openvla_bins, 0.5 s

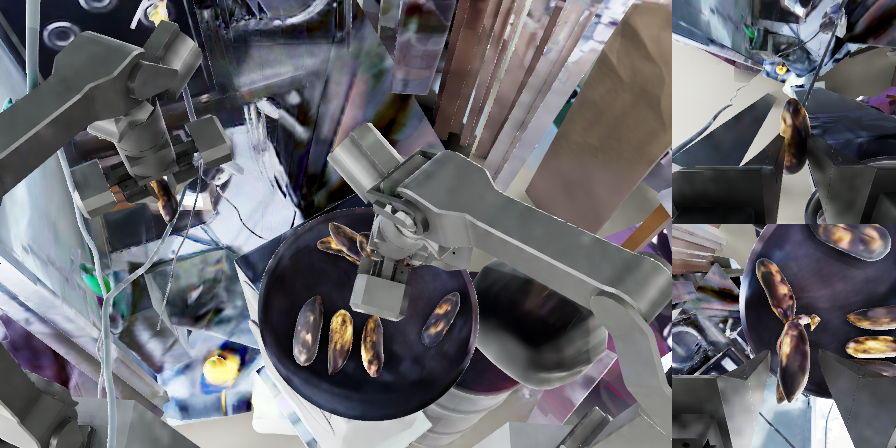R 58 29 782, -11 21 97, -24 94 -24, 45. L -222 -39 797, -6 43 90, 88 -41 25, 17. Camera 810, 0 -46 -89

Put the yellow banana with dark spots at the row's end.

147 130 97 129 107 65 134 128 128 128 128 128 128 49
